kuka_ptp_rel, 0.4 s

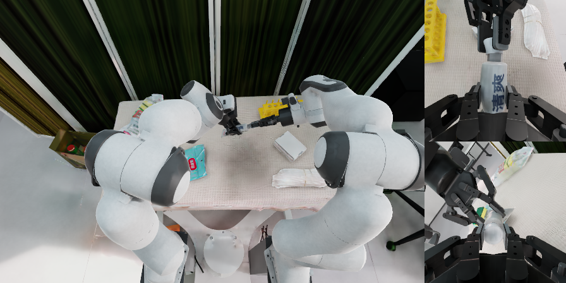R joints -11 10 3 -130 66 102 -135, 486 -107 228, -4 91 -41, 65 -28 -70, 26. L joints -37 4 15 -134 -58 139 65, 480 -36 201, 3 -61 -80, -100 -4 -1, 31. Camera -98 43 1098, 49 3 -87, 5 -100 -1

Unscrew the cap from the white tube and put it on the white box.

R: PTP_REL {A1 -0.22, A2 -0.04, A3 0.27, A4 -0.04, A5 0.04, A6 0.08, A7 0.01}
R: GRIP(0.3)
L: PTP_REL {A1 0.00, A2 0.02, A3 -0.09, A4 0.01, A5 0.00, A6 -0.01, A7 0.00}
L: GRIP(0.0)
